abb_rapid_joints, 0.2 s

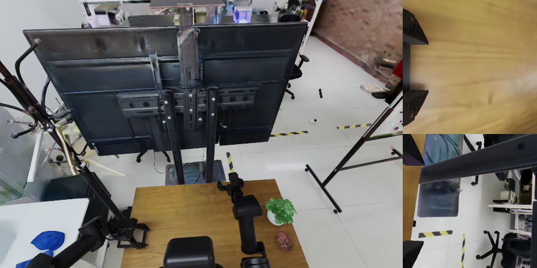R joints -15 -10 -3 -125 -10 79 5, 587 -245 140, 81 10 -58, 13 -99 1, 108. L joints -37 87 -68 -109 28 -2 -51, 304 266 19, -1 -60 -80, -100 3 -1, 72. Camera -70 -36 1243, 70 -4 -71, -6 -100 0
T_ROB_R: MoveAbsJ [-14.7,-9.9,-2.7,-125.3,-10.5,79.0,4.6], vmax, fine, tool0;
T_ROB_R: g_MoveTo 107.8;
T_ROB_L: MoveAbsJ [-36.8,86.9,-67.6,-108.5,27.6,-1.6,-50.9], vmax, fine, tool0;
T_ROB_L: g_MoveTo 71.9;

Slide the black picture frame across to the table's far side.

T_ROB_L: MoveAbsJ [-36.5,87.2,-67.9,-107.3,27.6,-2.9,-51.5], vmax, fine, tool0;
T_ROB_L: g_MoveTo 71.8;
